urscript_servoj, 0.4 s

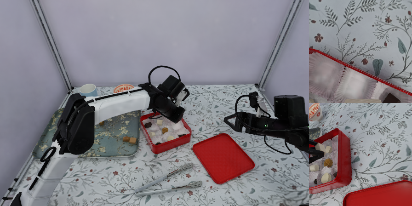R joints 13 65 34 -3 -21 21, 315 -259 160, 67 53 -52, 29 -83 -48, 92. L joints -49 138 123 -39 -3 -7, 404 -54 100, 43 -40 -81, -67 -74 2, 34. Camera -160 14 667, 75 4 -66, 3 -100 -3
servoj([0.2241, 1.1314, 0.5893, -0.0556, -0.3730, 0.3598]) # right
rq_move(0) # right
servoj([-0.8518, 2.4102, 2.1397, -0.6875, -0.0518, -0.1195]) # left
rq_move(160) # left

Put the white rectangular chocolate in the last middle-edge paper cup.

servoj([-0.8609, 2.5403, 2.2677, -0.7585, -0.1217, -0.1749]) # left
rq_move(164) # left
